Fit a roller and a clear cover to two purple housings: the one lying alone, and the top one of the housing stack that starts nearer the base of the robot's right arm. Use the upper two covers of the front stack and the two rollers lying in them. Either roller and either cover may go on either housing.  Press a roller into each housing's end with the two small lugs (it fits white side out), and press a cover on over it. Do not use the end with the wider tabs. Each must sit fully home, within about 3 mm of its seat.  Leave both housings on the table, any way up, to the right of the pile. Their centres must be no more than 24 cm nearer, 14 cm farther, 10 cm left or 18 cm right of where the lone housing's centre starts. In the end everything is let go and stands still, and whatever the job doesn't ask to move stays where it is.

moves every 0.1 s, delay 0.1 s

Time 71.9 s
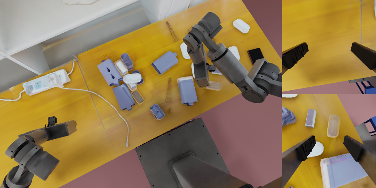C578 R575700313542589483503480402068e609658287 L414694252495598520597500525094e386660177

R460495521491489525508
R460495521493488525506
R459497522495488525508
R460498522496488525507
R460499521498488525508
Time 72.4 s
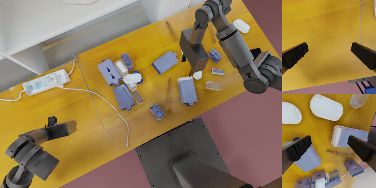C578 R552699324499597476537478410082e609653294 L414694252495598520597500525094e386660177

R460499521499488525506
R465499519500489523505
R470500517501491520500
R480501511501494513500
R489500507501497507500
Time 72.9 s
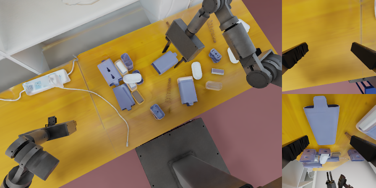C578 R533698334466590473558498419091e611653298 L414694252495598520597500525094e386660177

R495500503500498503500
hold
Re497500496
Re498500495
hold
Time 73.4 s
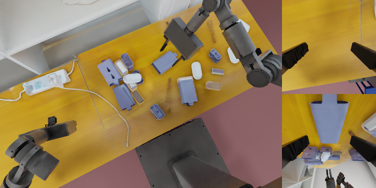C578 R532698335464589473560500420091e611652299 L414694252495598520597500525094e386660177

hold
hold
hold
hold
hold
